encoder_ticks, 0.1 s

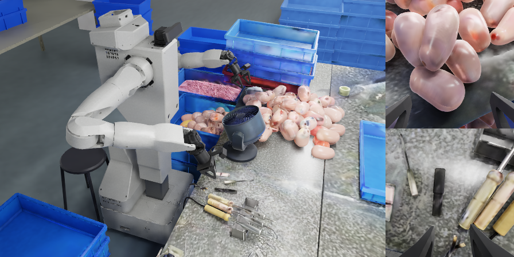R joints -54 -91 69 122 -104 -44 -25, 496 -389 128, 48 13 -87, 25 -97 0, 38. L joints -35 47 39 -121 34 51 37, 439 484 139, 68 -29 -67, -39 -92 1, 85. Camera 805 -1510 1166, -28 78 -56, 94 34 0
1434,1016,2831,3436,861,1543,1765,38,1652,2588,2493,676,2438,2626,2465,85

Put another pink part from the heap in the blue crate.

1434,1016,2831,3439,856,1541,1759,39,1675,2663,2464,715,2480,2620,2455,89
